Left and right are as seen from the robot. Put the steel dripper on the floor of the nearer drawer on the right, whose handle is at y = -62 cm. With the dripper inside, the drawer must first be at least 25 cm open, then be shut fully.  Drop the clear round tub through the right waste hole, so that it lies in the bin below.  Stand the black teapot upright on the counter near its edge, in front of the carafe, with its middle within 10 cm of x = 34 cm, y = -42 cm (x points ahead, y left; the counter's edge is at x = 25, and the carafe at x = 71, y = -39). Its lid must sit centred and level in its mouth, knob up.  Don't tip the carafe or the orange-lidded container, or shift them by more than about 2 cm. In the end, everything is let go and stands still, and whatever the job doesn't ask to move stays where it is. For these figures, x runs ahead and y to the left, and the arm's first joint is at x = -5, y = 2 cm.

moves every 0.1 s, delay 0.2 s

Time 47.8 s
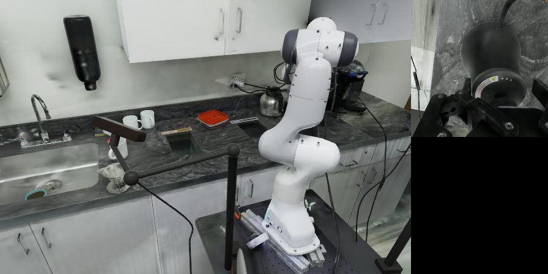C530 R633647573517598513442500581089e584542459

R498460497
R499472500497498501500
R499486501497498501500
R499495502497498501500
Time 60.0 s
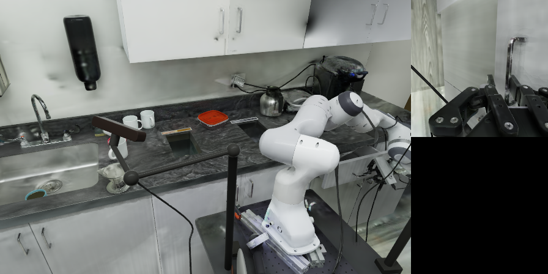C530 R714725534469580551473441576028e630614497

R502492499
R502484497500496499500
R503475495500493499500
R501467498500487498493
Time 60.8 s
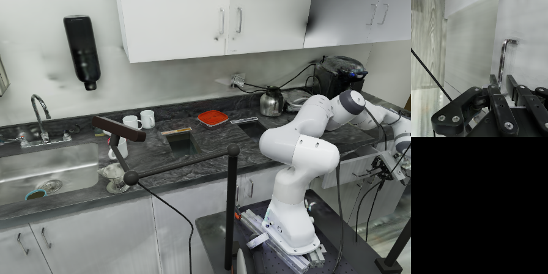C530 R715714532462582542457444571017e632612495

R493462514501472495494
R493463514501472495492
R494463513501472495495
R494466515501472494492
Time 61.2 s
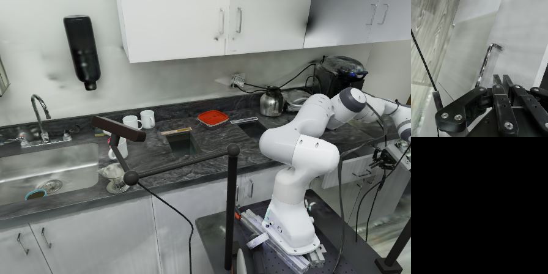C530 R714705534457584531440447560009e632610495

R494469517502472494495
R493476522504473493500
R492483526505473492500
R490490531506473491500
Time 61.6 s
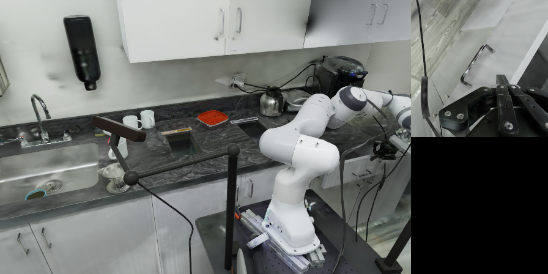C530 R713697537455588518421452539000e632610495

R489495534507473491500
R491498527505480493500
R494500526505482492500
R497502523505483492500
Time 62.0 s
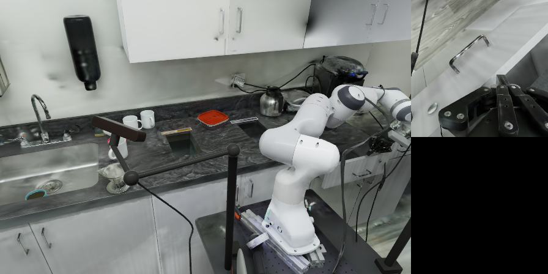C530 R709695544457589512412455518000e630609496

R498503523505483491500
R499503519504487493500
R499503518504489493500
R500503517504490494500
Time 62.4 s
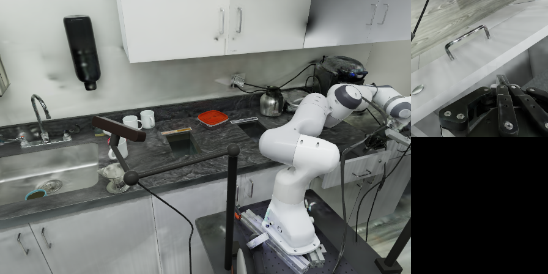C530 R708695548460591510409459506000e629610498

R500503517504490494500
R499503517504490494500
R500502516503491494500
R499502516503491494500
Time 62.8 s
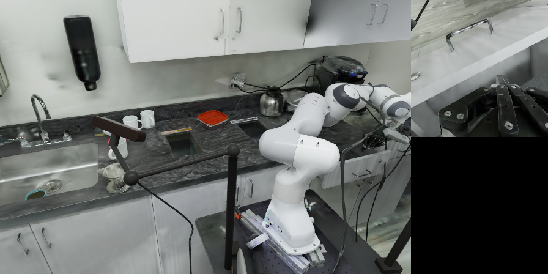C530 R708695551462592509408462497000e627610499

R499502516503492494500
R500502513502493495500
R500502511502495496500
R501502509502496497500
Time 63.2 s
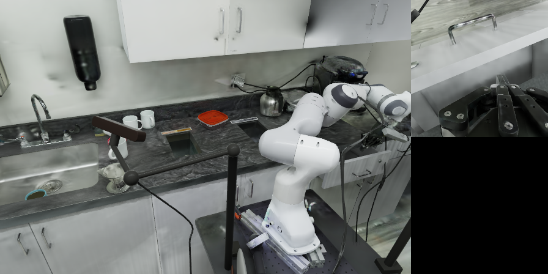C530 R708696553464593508407464492000e626610500

R501501509502497497500
R501501509502498497500
R501501509502498497500
R500501508502498498500
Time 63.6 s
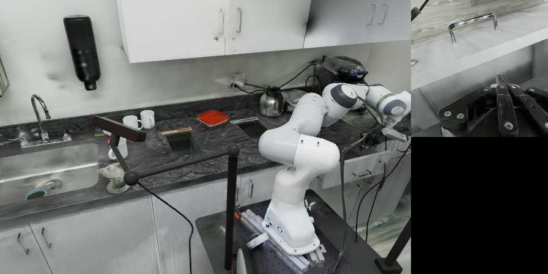C530 R708696553464593508407465490000e626610500

R499501506
R500501504
R500500502
hold
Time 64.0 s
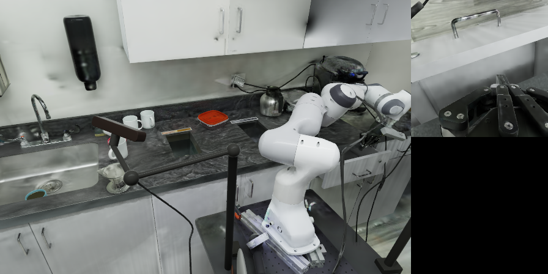C530 R708696555466594508406467488000e625610501

hold
hold
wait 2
R499503500
R499506499
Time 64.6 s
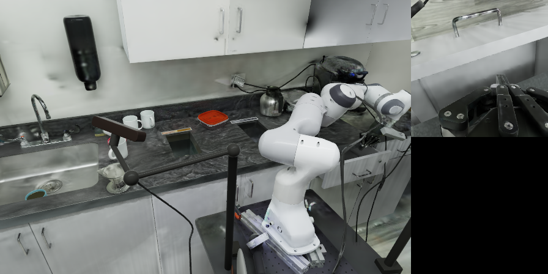C530 R708696555466594508406467488000e625610501

R499515499
R499522499
R499526498
R498528497
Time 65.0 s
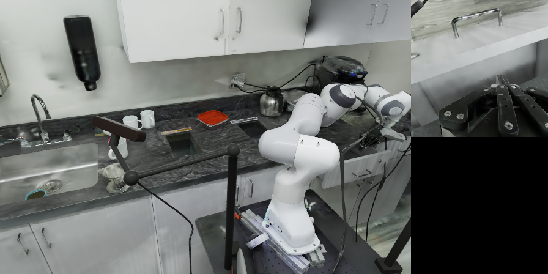C530 R708699555466594509406467488000e625612501

R500522494
R501515491
R503507487
R504502484500501500500
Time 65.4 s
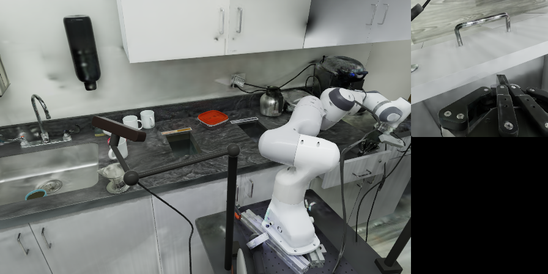C530 R708707552466594508406467488000e625614501

R509501470496501499500
R513500458492502498500
R517499447488503498500
R518499440484503497500
